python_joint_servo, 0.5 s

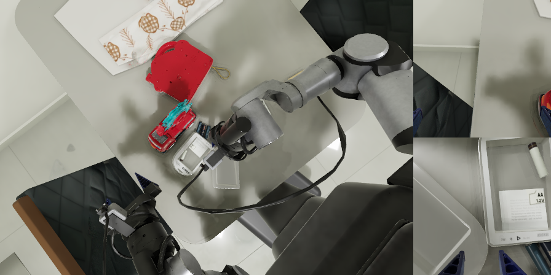R joints -52 -46 55 -115 -64 73 -103, 305 -27 75, 3 42 -91, 100 -8 -1, 31. L joints -9 8 8 -138 14 83 93, 446 225 206, 83 -10 -54, -14 -99 -2, 103. Camera 340 -9 842, 2 -4 -100, -77 -63 0
right.servo_j([-0.910, -0.797, 0.968, -2.004, -1.116, 1.272, -1.802])
right.gripper.move(0.031)
left.servo_j([-0.151, 0.146, 0.146, -2.417, 0.236, 1.441, 1.624])
left.gripper.move(0.103)

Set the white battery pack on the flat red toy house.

right.servo_j([-0.948, -0.603, 1.025, -1.792, -1.073, 1.194, -1.891])
right.gripper.move(0.030)
